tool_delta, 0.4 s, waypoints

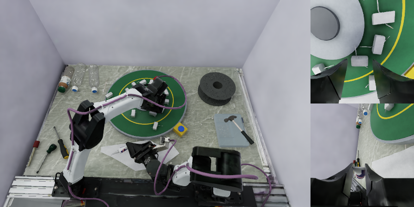R -107 752 276, -50 9 86, 35 93 11, 26. L -10 802 485, 15 88 46, 96 -1 -29, 56. Camera 867, 0 84 54, 100 0 0

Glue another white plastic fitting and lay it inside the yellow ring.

R500500500500500500494 L483497516501497503492
